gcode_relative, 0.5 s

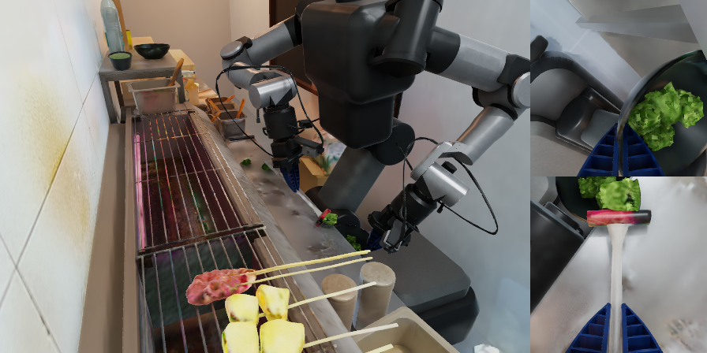R 183 65 85, -17 23 -96, 81 58 0, 9. L 15 236 -57, 34 -30 -89, 67 -59 45, 3. Camera 552 832 583, -30 -83 -48, -94 34 -1

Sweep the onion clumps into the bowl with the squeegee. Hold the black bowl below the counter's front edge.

T1 G91 G1 X-38.2 Y54.8 Z4.1 A-0.4 B0.3 C2.3 S0.0
T2 G91 G1 X0.0 Y0.0 Z0.0 A0.0 B0.0 C0.0 S0.0
